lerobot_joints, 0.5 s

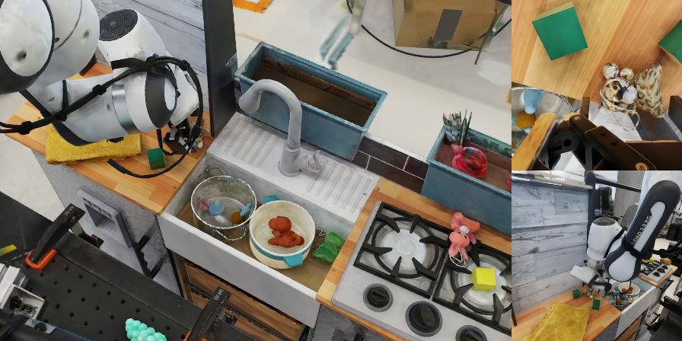R joints 24 65 -10 -95 -16 171 97, 656 163 33, 26 -11 -96, 86 49 17, 77. Camera 138 -318 949, 46 30 -83, 54 -84 0
{"j1.pos": 24.0, "j2.pos": 64.8, "j3.pos": -10.2, "j4.pos": -95.1, "j5.pos": -15.6, "j6.pos": 170.6, "j7.pos": 97.2, "grip.pos": 85}

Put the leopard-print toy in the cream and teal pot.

{"j1.pos": 22.9, "j2.pos": 67.2, "j3.pos": -9.1, "j4.pos": -92.1, "j5.pos": -14.4, "j6.pos": 170.5, "j7.pos": 96.6, "grip.pos": 36}
